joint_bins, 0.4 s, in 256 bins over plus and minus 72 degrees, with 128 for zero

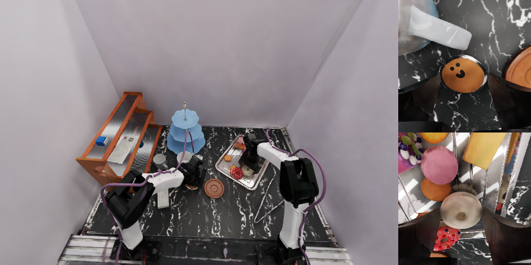R joints 13 120 88 -48 14 47, 405 -234 26, 22 -21 -95, -59 -80 4, 66. L joints -37 103 57 -15 -12 -20, 320 89 17, 51 -13 -85, -25 -97 0, 84. Camera -77 50 847, 68 1 -74, 4 -100 2

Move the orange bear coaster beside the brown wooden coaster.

128 128 128 128 128 128 71 128 124 132 117 128 127 121
